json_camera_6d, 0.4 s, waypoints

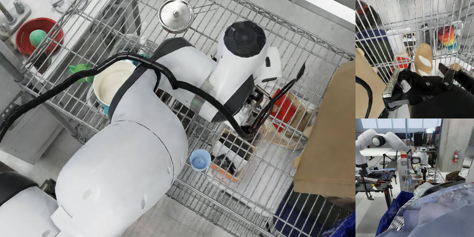R 134 -68 965, 7 19 98, -78 -60 17, 88. Camera 953, 0 -28 -96
{"arm": {"position": [0.134, -0.068, 0.965], "rotation": [-0.619, 0.777, -0.110, -0.782, -0.599, 0.172], "gripper": 0.088}}

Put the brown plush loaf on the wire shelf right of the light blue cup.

{"arm": {"position": [0.140, -0.066, 0.996], "rotation": [-0.611, 0.786, -0.090, -0.787, -0.592, 0.172], "gripper": 0.088}}
